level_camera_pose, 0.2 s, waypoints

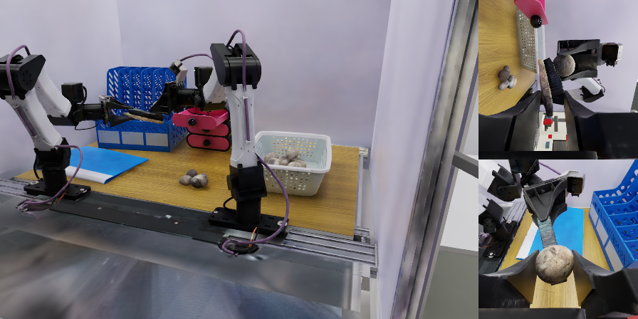R -277 268 1174, -97 2 23, 23 5 97, 46. L -369 289 1176, 96 2 29, 2 -100 1, 32. Camera 493, 0 36 93, 100 0 0
R431567544403502523523505597046 L408572544596502529502400501032

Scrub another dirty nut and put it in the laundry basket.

R425569543402505517517510598002 L408572544596503529502400501000
